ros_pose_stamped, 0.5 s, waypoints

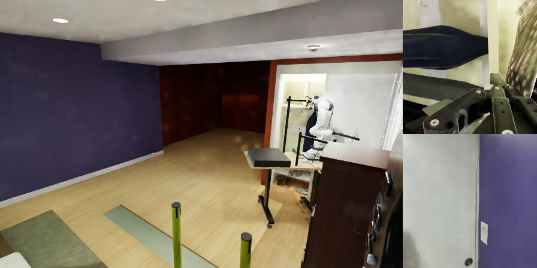R 667 -194 631, 79 -35 -51, 40 -34 85, 1. Camera -2634 1396 1067, 96 5 -26, 5 -100 0
pose: {position: {x: 0.6667, y: -0.1936, z: 0.6307}, orientation: {x: 0.762, y: 0.419, z: 0.299, w: 0.393}}
gripper: {position: 0.0005}

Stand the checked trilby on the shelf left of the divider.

pose: {position: {x: 0.7287, y: -0.2222, z: 0.6480}, orientation: {x: 0.797, y: 0.399, z: 0.277, w: 0.360}}
gripper: {position: 0.0000}
